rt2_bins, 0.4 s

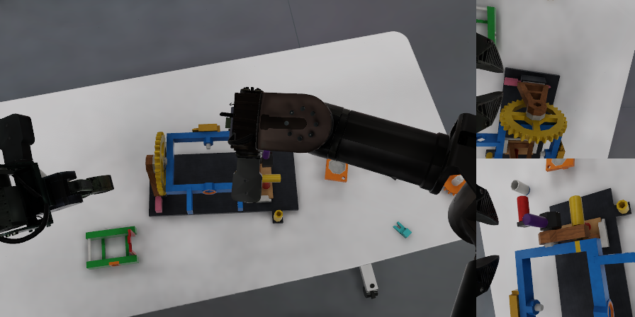R 554 -139 213, 38 -15 -91, 27 96 -4, 38. L 477 175 224, 31 -36 -88, 0 -93 38, 25. Camera 149 -28 1099, 36 -7 -93, -18 -98 0

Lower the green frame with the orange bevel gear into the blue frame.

0 113 92 130 121 125 108 155 128 128 128 128 128 128 187
